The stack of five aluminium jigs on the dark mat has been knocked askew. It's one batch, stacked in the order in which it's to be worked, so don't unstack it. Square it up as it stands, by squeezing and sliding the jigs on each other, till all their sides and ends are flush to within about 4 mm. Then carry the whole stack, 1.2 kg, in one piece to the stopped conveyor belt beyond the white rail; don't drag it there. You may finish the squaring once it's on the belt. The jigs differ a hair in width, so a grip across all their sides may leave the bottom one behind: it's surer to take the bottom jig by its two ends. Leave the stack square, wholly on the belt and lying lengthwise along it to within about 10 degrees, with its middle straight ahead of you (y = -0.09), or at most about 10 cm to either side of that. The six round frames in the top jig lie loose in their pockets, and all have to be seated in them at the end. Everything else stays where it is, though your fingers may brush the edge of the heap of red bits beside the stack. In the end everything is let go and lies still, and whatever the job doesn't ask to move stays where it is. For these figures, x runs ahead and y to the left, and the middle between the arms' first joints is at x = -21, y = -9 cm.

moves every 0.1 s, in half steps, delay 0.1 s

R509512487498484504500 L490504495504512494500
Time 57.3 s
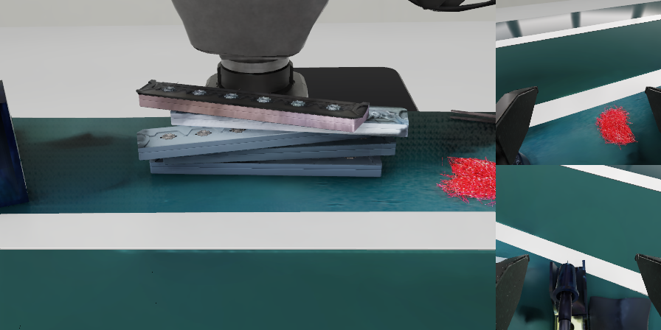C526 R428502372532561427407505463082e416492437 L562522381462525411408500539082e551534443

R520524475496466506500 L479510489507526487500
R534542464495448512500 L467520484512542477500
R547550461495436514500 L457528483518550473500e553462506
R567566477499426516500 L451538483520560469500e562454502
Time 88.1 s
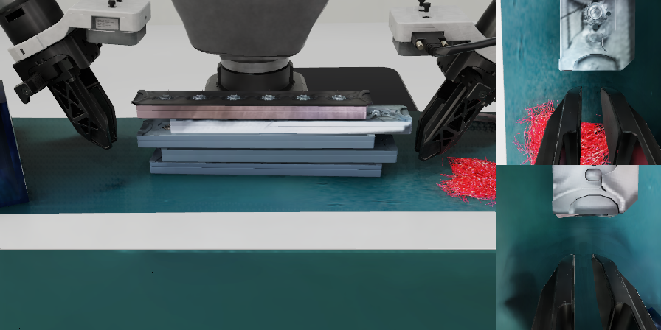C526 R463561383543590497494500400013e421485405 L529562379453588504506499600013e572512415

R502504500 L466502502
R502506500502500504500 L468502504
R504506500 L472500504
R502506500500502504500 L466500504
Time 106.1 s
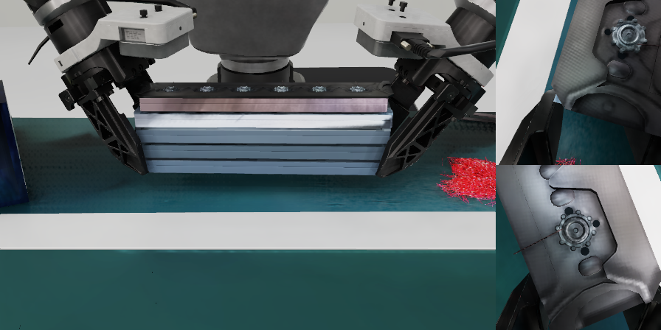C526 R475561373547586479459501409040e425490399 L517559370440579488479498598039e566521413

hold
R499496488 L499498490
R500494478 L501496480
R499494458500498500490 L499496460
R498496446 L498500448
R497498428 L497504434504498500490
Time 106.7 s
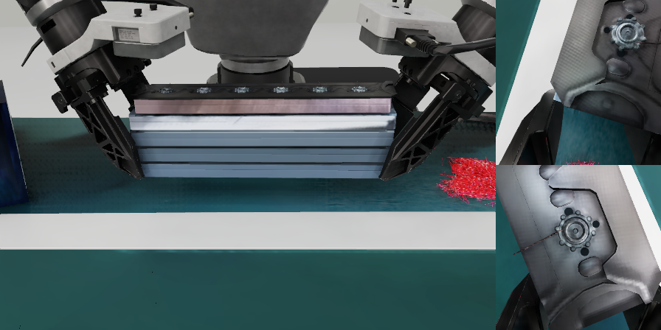C526 R474560366548585478459500409040e427490397 L517557363440579487479500598039e564521408

R496500418 L499506426
R498502412500496500490 L500508420504496500490
R497502408 L500508416
R496502414 L501512424
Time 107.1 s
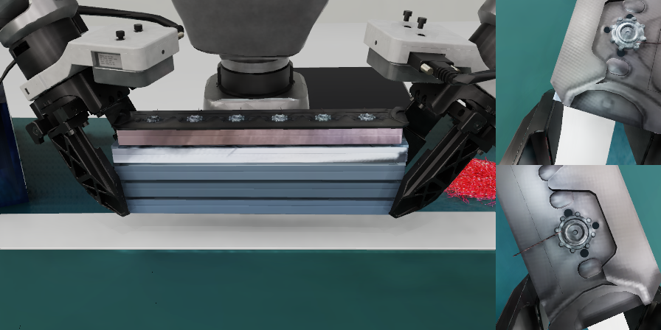C526 R474561352548585479459501409040e433493391 L516558349440579487478500598039e558520398

R496504422 L501514430
R498504440 L502514450
R499504454 L503514464
R498508476 L503516484
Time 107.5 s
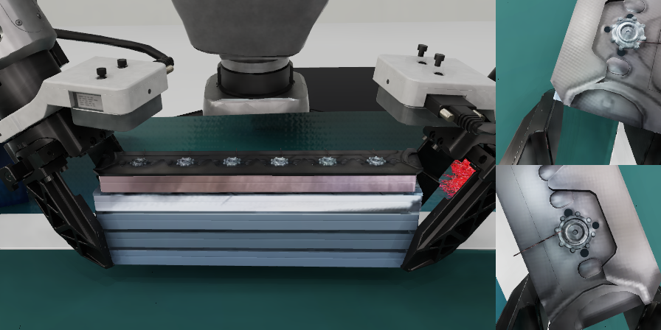C526 R474563341548586480459501409040e440497387 L516560338440579486477499597039e550518390

R499508486 L504518494
R499508492 L504514498
R499506490 L502512498
R499502490 L502510498
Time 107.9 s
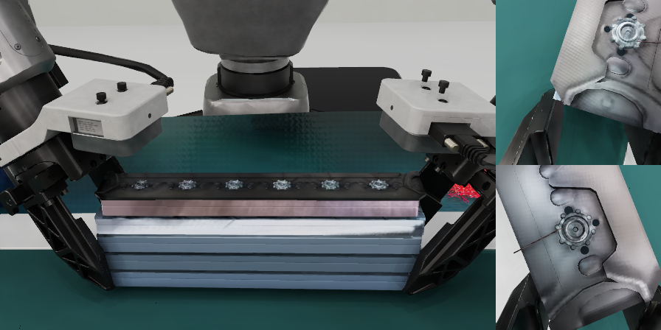C526 R474566341548585480460501408040e442500386 L516564338439578487477498597039e548517388

R499500492 L502508498
R499498492 L502504498
R500498494
R500498494
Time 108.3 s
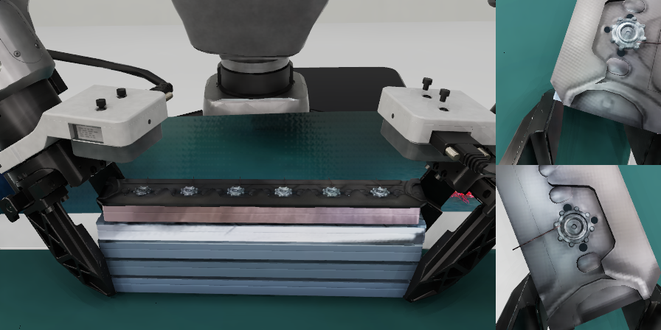C526 R474566340549585480460501408040e443500386 L516564338439578486477499597039e547517388

R500498496
R500498496
R500498496
R500498496
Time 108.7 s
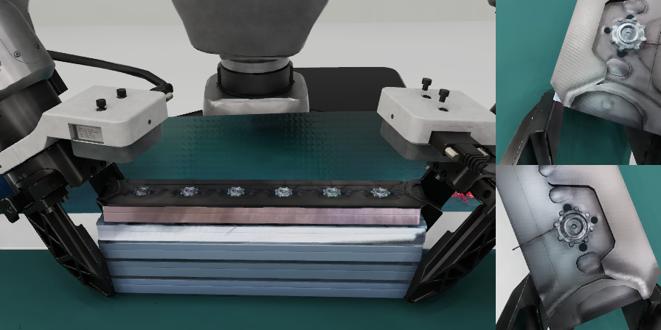C526 R474566340549585480460501408040e443501386 L516564337440579487477499597039e547517388

hold
hold
hold
hold
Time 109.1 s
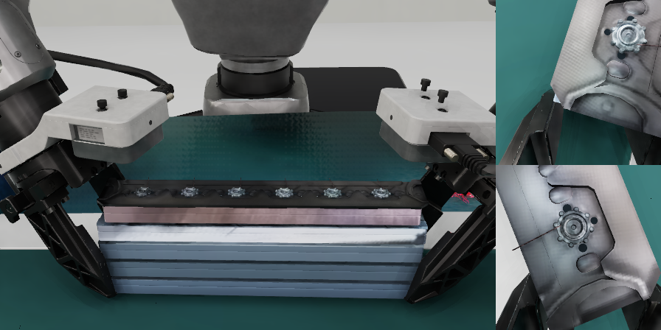C526 R474566340549585480460501408040e443500386 L516564337440579487477499597039e547517388

hold
R498498498500498502520 L500500500500498500522
R498496498500498500520 L500498500500498500522
R492488503500498500516 L506490504500500500518
R487494517 L511486509
R476484524 L523476512
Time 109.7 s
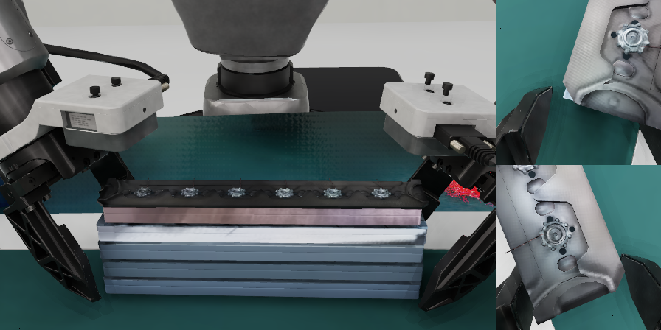C526 R472563338549584477460498408059e442498386 L517562336441579484476502597059e549516388

R468476528 L531470516
R464472533506498502500 L535464516
R466474536508498501500 L535464516
R476484534508498499500 L527472514
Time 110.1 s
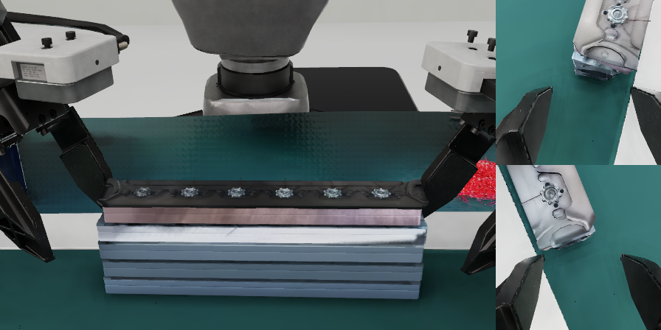C526 R466557340548585476460497408059e436493388 L523556338441579484476502597059e553515390

R484492529508498499500 L521480513
R494502523508498499500 L509492509
R499506518508498499500 L505500508
R499510514508500499500 L500504506
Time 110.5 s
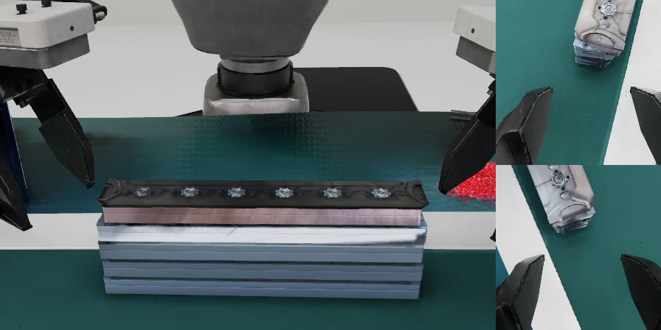C526 R464553342548585477461497408059e433490391 L527552339441579485477501597059e556513391

R499510514506500500500 L500504506
R497512514506500500500 L502504506
R499512514506500500500 L500504506
R499510510 L500502504
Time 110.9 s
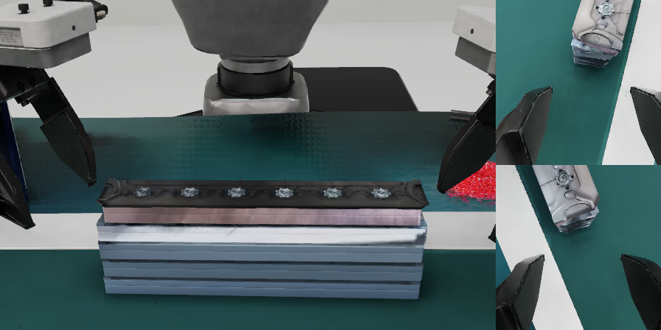C526 R463554343548585478461498408059e433490391 L527553339440579485477500597059e556513391

R499506508
R500504506
hold
hold
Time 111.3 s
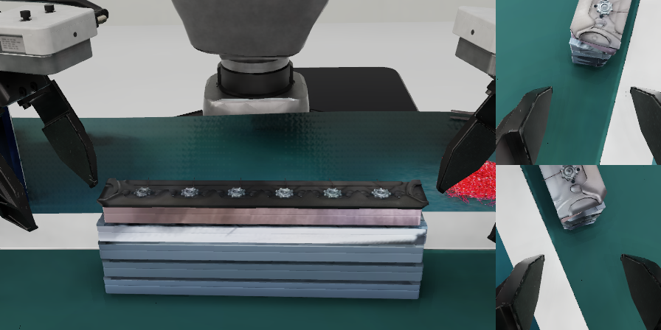C526 R463554343548585479461499408059e433490391 L527553339440579485476500597059e557513392

hold
hold
hold
hold
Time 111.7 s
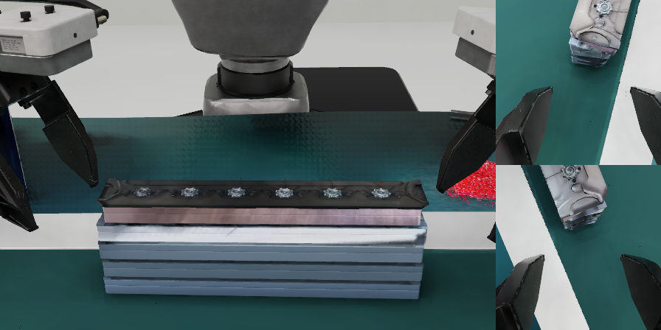C526 R463554344548585479461500408059e433490391 L527553339440579486476500597059e557513392

hold
hold
hold
hold
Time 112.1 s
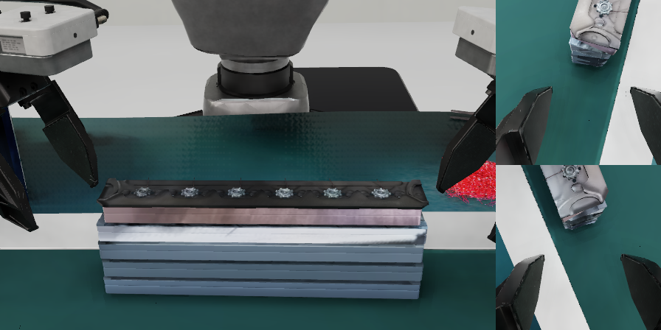C526 R463554344548585479461500408059e433490391 L527553339440579486476500597059e557513392

hold
hold
hold
hold
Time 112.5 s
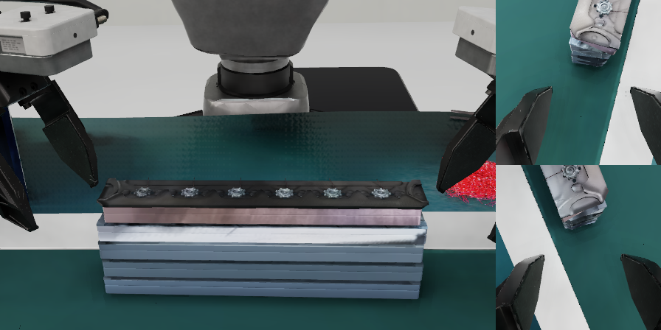C526 R463554344548585479461500408059e433490391 L527553339440579486476500597059e557513392

done
